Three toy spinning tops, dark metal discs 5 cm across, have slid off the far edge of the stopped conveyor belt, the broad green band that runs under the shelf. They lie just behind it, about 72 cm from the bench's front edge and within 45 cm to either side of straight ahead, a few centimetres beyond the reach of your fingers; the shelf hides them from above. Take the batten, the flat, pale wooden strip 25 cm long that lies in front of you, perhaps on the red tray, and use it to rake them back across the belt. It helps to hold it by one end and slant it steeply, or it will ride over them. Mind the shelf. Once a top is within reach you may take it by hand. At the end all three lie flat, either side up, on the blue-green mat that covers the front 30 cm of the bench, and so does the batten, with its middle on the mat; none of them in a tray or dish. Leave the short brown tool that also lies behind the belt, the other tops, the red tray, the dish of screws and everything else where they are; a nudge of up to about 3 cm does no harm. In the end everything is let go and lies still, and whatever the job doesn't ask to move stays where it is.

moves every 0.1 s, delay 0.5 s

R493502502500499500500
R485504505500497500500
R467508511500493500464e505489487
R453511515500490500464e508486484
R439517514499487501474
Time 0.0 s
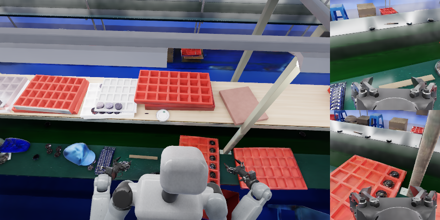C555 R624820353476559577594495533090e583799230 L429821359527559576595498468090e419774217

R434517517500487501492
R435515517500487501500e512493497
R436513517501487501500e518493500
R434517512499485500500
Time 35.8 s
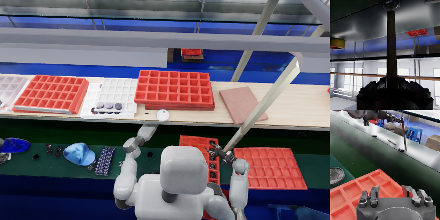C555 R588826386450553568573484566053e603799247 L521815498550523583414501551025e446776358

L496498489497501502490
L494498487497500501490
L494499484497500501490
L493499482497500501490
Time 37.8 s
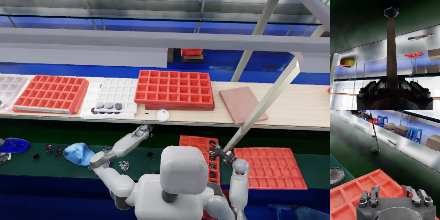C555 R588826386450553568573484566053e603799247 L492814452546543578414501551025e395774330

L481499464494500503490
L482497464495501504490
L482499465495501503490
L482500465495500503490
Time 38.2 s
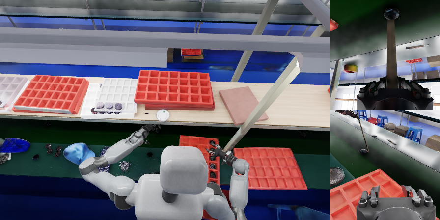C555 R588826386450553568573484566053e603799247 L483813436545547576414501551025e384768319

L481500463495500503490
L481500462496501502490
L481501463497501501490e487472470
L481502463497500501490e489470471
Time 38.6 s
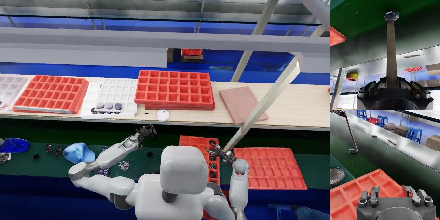C555 R588826386450553568573484566053e603799247 L475813423543555572414501551025e376759310

L482501465
L484500468498501501490
L486503471
L487503475498500501490
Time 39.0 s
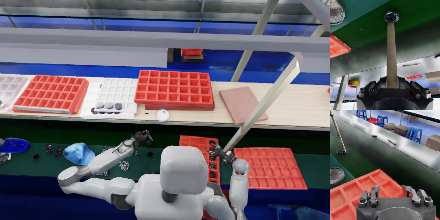C555 R588826386450553568573484566053e603799247 L466813409541560569414501551025e370748299

L491503480
L494502485
L498501491
L499501496
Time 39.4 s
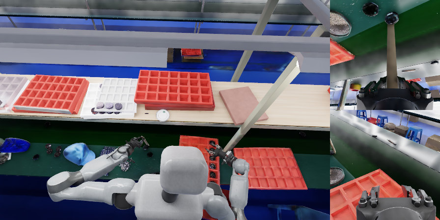C555 R588826386450553568573484566053e603799247 L458813397541562568414501551025e367736290

L501501498
L500501498
L500501498
L500501498
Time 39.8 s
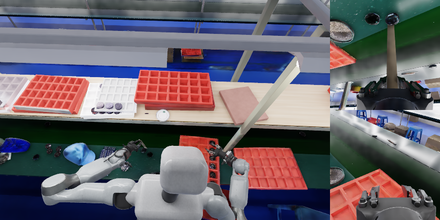C555 R588826386450553568573484566053e603799247 L455813391540563567414501551025e366729286

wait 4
L504501506
L508503513
L506501514
L502502511
L500502506
L498503503
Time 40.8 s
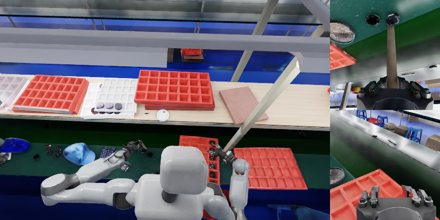C555 R588826386450553568573484566053e603799247 L456814391540563566414501551025e366730287

L498502504
L499502505502500499490
L501502507504499498490
L503502508505499497490
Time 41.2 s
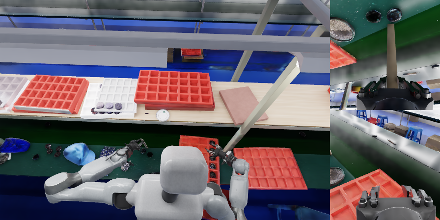C555 R588826386450553568573484566053e603799247 L459814394541563566414501551025e366734289

L504501508506500497490
L502503508505500497490
L501504506503500498490
L501503505503500498490
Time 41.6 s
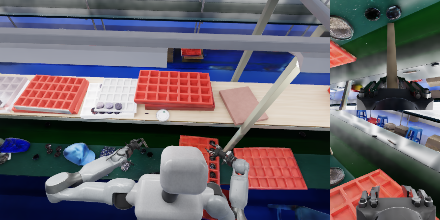C555 R588826386450553568573484566053e603799247 L459814396541560569414501551025e366736290

L502502506504499498490
L502504506503499498490
L501504505503500498490
L501504506503500498490
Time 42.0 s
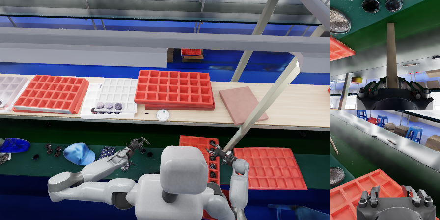C555 R588826386450553568573484566053e603799247 L461815399544553572414501552025e367739291

L500503504
L499503502
L499504501
L499504501
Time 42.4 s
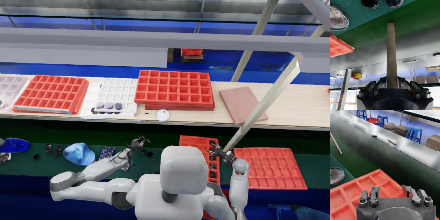C555 R588826386450553568573484566053e603799247 L462815401546548575414501551025e367742292

L500500500
hold
hold
hold
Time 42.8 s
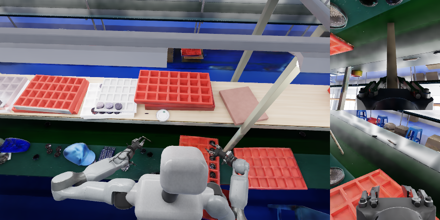C555 R588826386450553568573484566053e603799247 L462816401546546576414501551025e368743293

hold
hold
hold
hold
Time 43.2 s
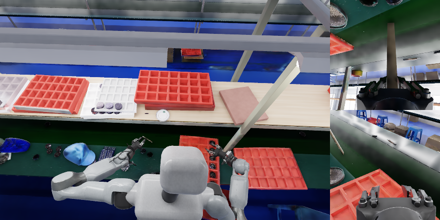C555 R588826386450553568573484566053e603799247 L463816401546546576414501551025e367742293

L497496501
L495491501498500501490
L488483500494498503490
L483476500492496504490
L477478498489490506490
L471484496485486507490
L472490495485484506490
L469494498485482506490
L477501503488487504490
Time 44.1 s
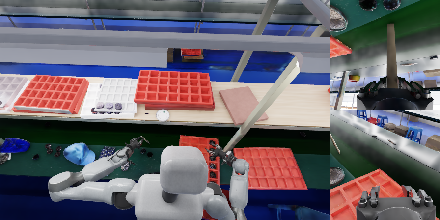C555 R588826386450553568573484566053e603799247 L457813400541556572412503548025e367738291

L481503512493491503490
L486508521497494502490
L494507528
L499507531
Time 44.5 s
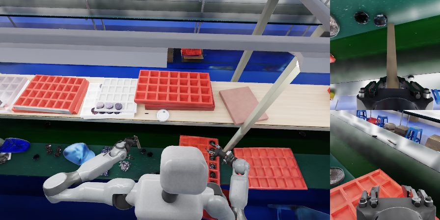C555 R588826386450553568573484566053e603799247 L442812397516577561403502523025e367735290

L501507533
L501508532
L500508531
L500507527
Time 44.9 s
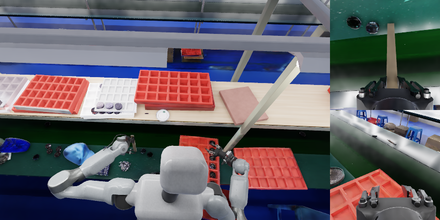C555 R588826386450553568573484566053e603799247 L438814403510582557401501515025e368743296

L500505524
L500497521503499499490
L501489519506499499490
L500481522512499498490
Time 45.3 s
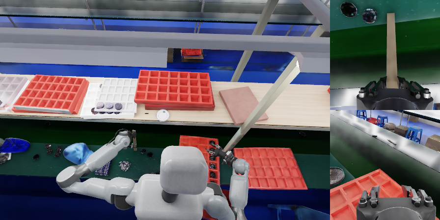C555 R588826386450553568573484566053e603799247 L439817415510581557401501515025e371751304

L501476526517499497490e496492497
L497480532521498497490e498497497
L497483539524498497490
L496493550524497497490
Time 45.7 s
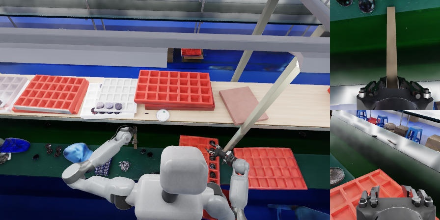C555 R588826386450553568573484566053e603799247 L440817423509580560401501515025e373755308

L497499560524497497490
L500505566518498498490
L500508569513498499490
L500502572509498499490e540531539
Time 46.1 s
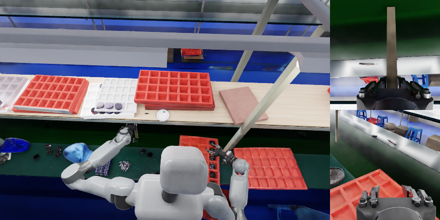C555 R588826386450553568573484566053e603799247 L439807437511556582401501513025e375757310

L499502571506498500490e543524541
L497500562504498500490
L496500553503498500490
L495500536
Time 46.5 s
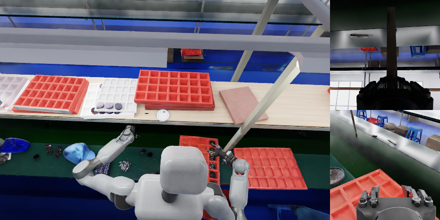C555 R588826386450553568573484566053e603799247 L441807463511531595401501511025e385769320

L496501522
L497500510
L500497504
L501497502
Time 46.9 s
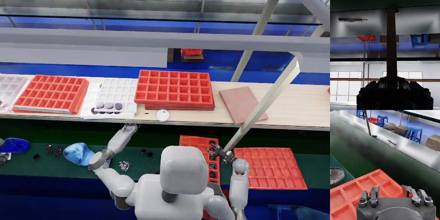C555 R588826386450553568573484566053e603799247 L443808488511525596401501511025e399776334

L501497502
L501497501
L501498501
L501498501
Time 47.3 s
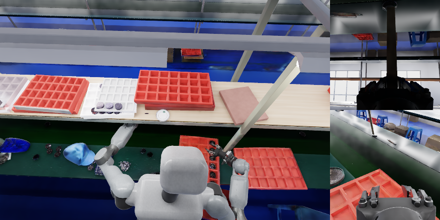C555 R588826386450553568573484566053e603799247 L442809493509525596400501510025e404776339

hold
hold
hold
hold
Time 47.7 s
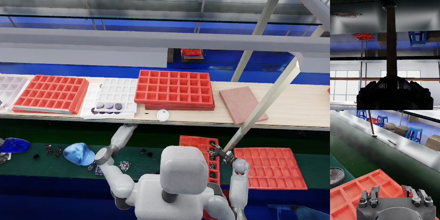C555 R588826386450553568573484566053e603799247 L442808494510525596400501510025e405776340

L500501503
L500502507
L501503516
L501503523501500500490
L501505528500499500490
L499509530497498501490
L499508523496499501490
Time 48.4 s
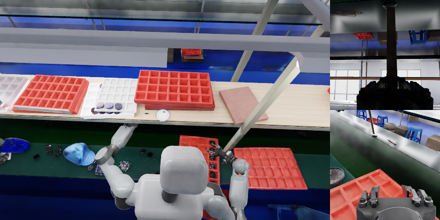C555 R588826386450553568573484566053e603799247 L443808495510524596401501510025e407776342

L498508516495499501490
L496508503495499501490
L500505493497499501490
L500502480
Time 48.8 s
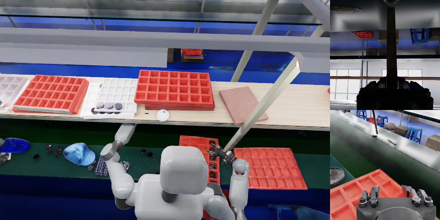C555 R588826386450553568573484566053e603799247 L446810506510525596401501511025e415775348

L502503471
L501502466
L502500463
L502501462
